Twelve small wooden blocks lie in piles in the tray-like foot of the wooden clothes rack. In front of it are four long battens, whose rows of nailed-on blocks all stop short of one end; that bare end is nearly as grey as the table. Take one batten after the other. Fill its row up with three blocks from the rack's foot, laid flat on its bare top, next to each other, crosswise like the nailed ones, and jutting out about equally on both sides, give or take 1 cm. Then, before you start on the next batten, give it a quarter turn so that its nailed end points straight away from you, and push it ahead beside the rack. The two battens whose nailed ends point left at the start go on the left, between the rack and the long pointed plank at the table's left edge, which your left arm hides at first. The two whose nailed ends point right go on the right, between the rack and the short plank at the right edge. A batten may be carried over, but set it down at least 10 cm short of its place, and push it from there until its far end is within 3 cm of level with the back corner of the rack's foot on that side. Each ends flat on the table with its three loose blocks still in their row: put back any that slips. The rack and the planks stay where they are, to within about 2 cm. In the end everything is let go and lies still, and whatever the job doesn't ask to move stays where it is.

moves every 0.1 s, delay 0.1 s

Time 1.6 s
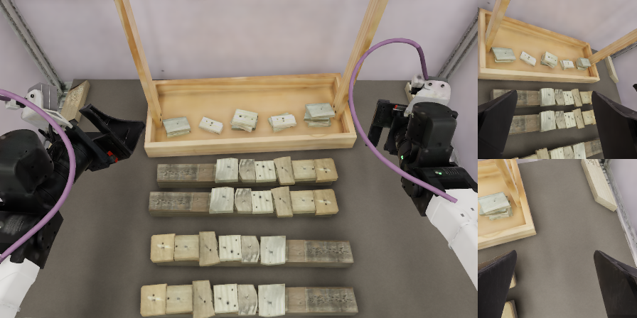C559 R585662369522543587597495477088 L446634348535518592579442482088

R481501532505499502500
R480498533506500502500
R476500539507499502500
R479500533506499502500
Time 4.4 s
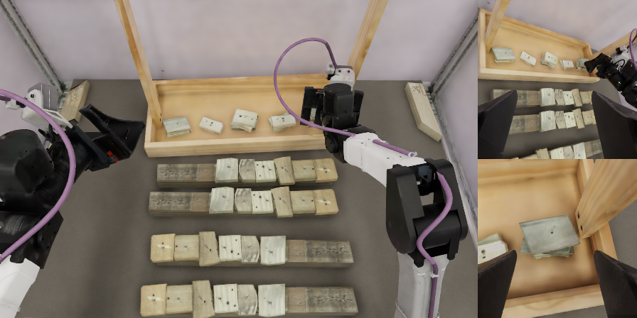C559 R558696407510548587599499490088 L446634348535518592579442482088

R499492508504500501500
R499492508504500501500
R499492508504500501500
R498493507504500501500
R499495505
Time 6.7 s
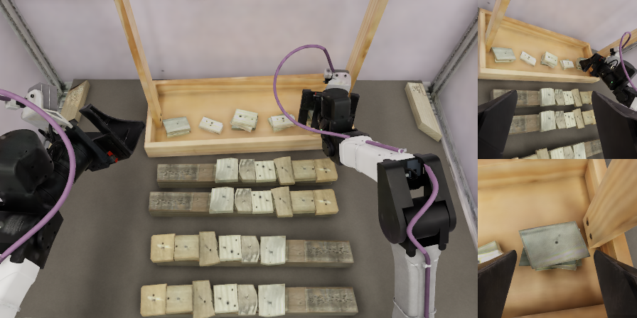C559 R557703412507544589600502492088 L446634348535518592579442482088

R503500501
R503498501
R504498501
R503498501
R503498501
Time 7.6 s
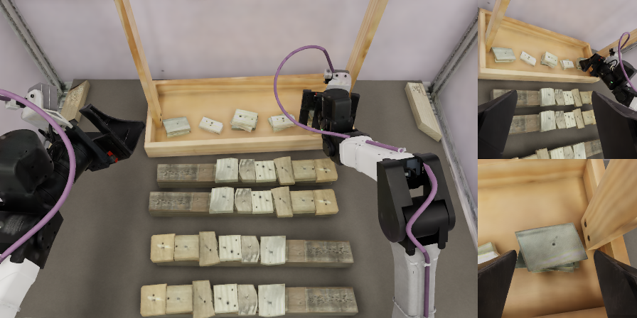C559 R558703413507544590600500492088 L446634348535518592579442482088

hold
R500500499500500500460
R500500499500500500460
R500500499500500500460
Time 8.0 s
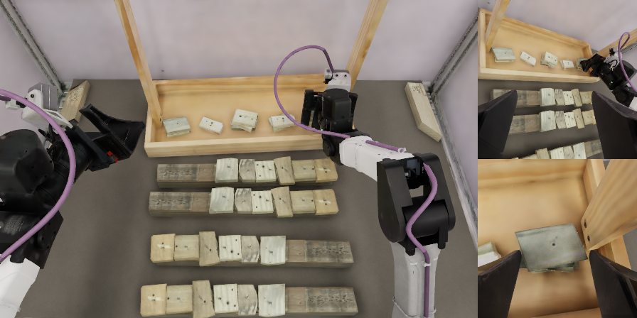C559 R558703413507544590600500492075 L446634348535518592579442482088

R500500499499500500460
R500500499499500500460
R500500499499500500460
R500484501503500501490
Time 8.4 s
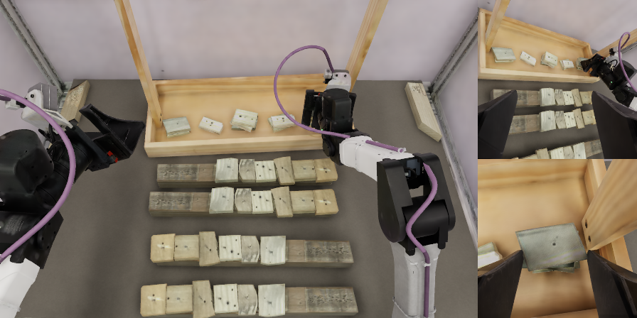C559 R558703413507544590600501492072 L446634348535518592579442482088

R500467502506500501490
R499459499506500501490
R498451497505500501490
R496438488505498501490
R493431479504496501490
R491442466503490500490
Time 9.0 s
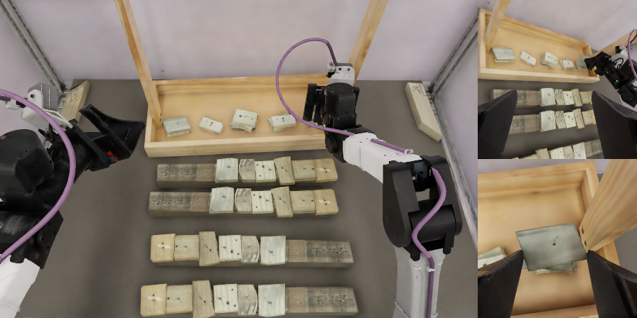C559 R558691412506540591600502492072 L446634348535518592579442482088

R489458456501484499490
R488478457499482499490
R486492457498479498490
R485497456499477498490
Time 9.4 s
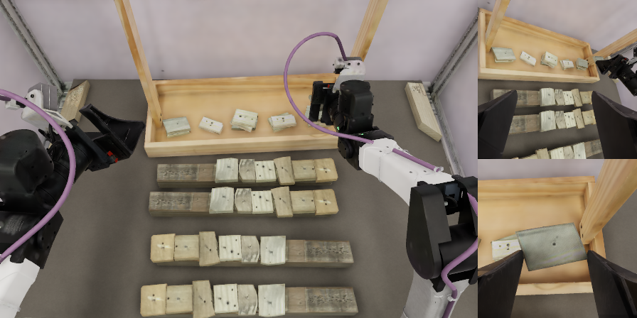C559 R555680400493539592600501507072 L446634348535518592579442482088

R488497463500480499490
R488490463502478499490
R486484464505477500490
R487486467504480500490
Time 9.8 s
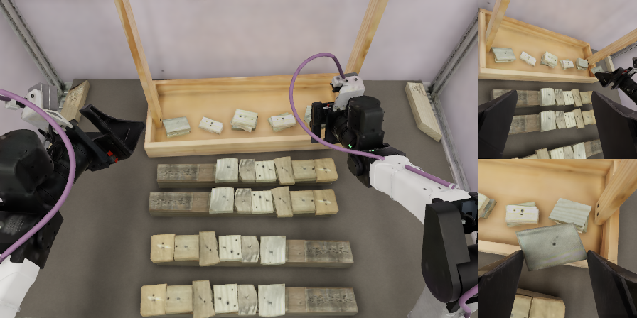C559 R553683389479543588597501523072 L446634348535518592579442482088

R486487464504478500490
R485488462504476500490
R488493465503479500490
R487494461503478500490
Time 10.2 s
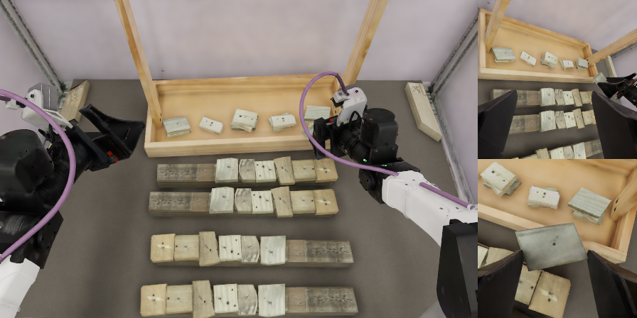C559 R550682379463542583591500541072 L446634348535518592579442482088

R485494458503476499490
R486498461501479499490
R486498457501477499490
R485500454500475499490
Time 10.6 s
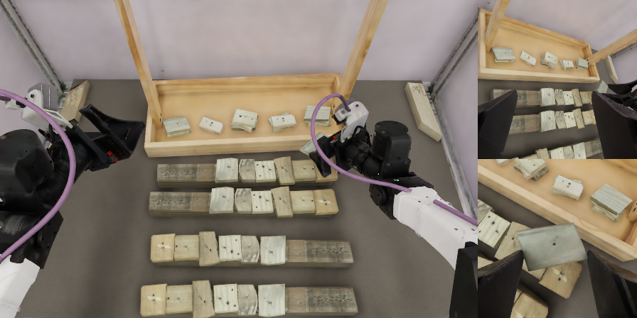C559 R547680368447540575581497559072 L446634348535518592579442482088

R488504458499478499490
R487505453498477499490
R486505450498475499490
R487507454497478499490
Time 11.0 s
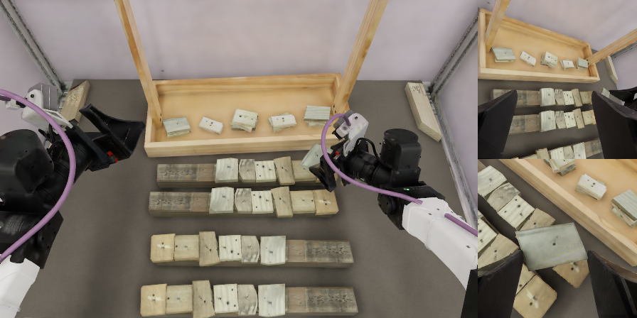C559 R545680357434540564568495573072 L446634348535518592579442482088

R487507451497477499490
R486508448496475499490
R488510452495478500490
R488514448493477500490
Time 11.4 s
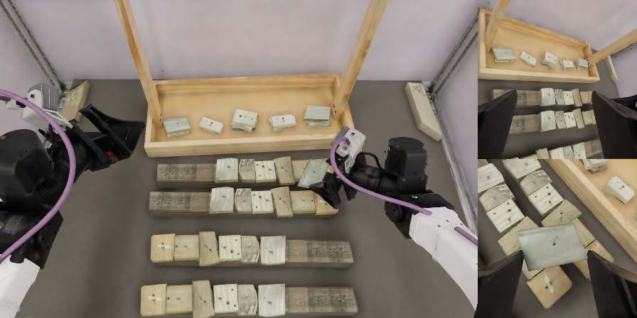C559 R542680348425541552555493583072 L446634348535518592579442482088

R487519445491476500490
R489520449491478500490
R488518444491476501490
R488515440491475502490
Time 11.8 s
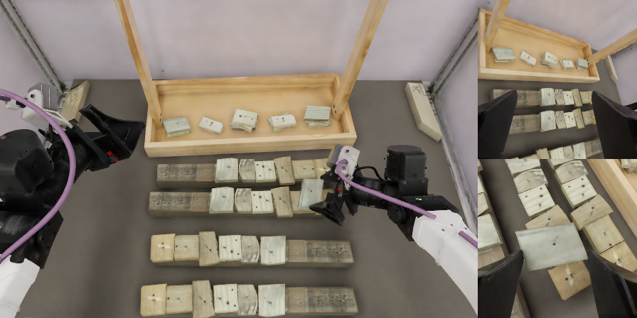C559 R540683338418545537538494592072 L446634348535518592579442482088

R489512446492478502490
R489511445493478503490
R488510447494478503490
R489508451494480503490
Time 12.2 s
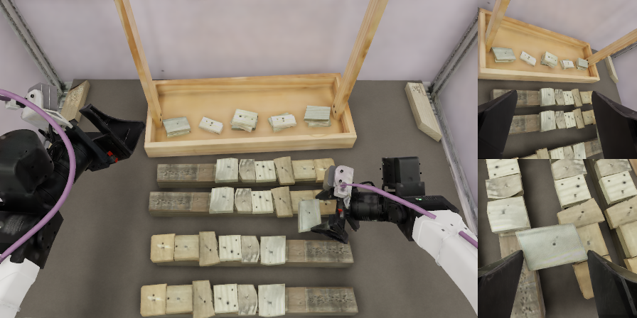C559 R538687326414548518518496598072 L446634348535518592579442482088

R490513458494484504490
R491516466493488504490
R491519471493491505490
R492520474491493504490
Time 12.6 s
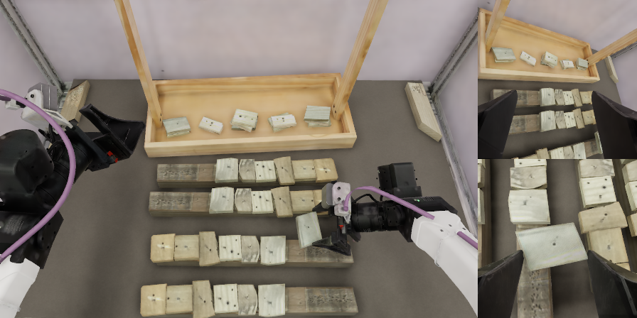C559 R537691320413548510508494600072 L446634348535518592579442482088

R492515477492494504490
R492511482493495505490
R492510484494496505490
R492511484493497505490
